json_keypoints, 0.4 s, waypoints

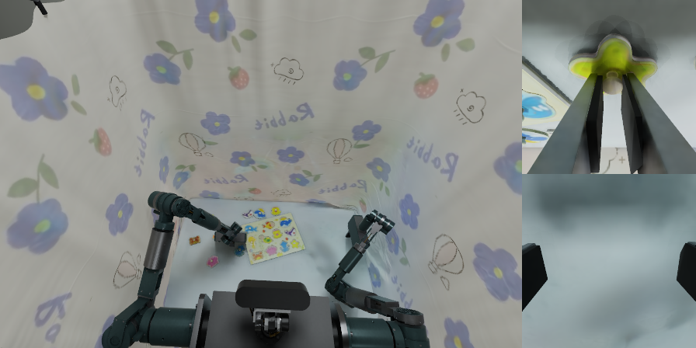R 422 -405 77, -4 5 -100, -100 0 4, 80. L 469 189 26, 48 0 -88, -1 100 0, 10. Camera -71 21 1251, 62 3 -79, 5 -100 0
{"right": {"points": [427.2, -411.3, 196.8, 472.3, -404.8, 75.0, 372.5, -405.0, 79.1]}, "left": {"points": [410.9, 188.6, 131.4, 468.8, 203.9, 26.2, 469.0, 173.4, 26.3]}}

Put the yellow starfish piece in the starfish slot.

{"right": {"points": [428.0, -410.2, 198.5, 473.2, -403.6, 76.8, 373.3, -403.8, 80.7]}, "left": {"points": [410.1, 157.3, 165.0, 468.6, 166.7, 60.3, 468.6, 146.7, 60.4]}}
